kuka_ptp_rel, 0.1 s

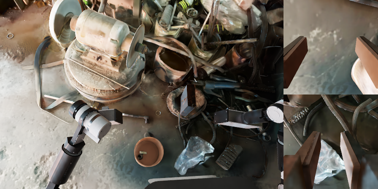R joints -78 97 69 -115 2 118 31, 398 -178 169, 15 12 -98, -15 -98 -14, 18. L joints -97 -91 124 -117 -13 111 -40, 422 279 132, 9 -25 -97, 0 -97 25, 48. Camera 222 201 950, 37 -6 -93, -5 -100 5

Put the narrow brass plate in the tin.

R: PTP_REL {A1 -0.64, A2 -0.09, A3 0.65, A4 -0.60, A5 -0.78, A6 0.15, A7 0.20}
R: GRIP(16.9)
L: GRIP(46.4)
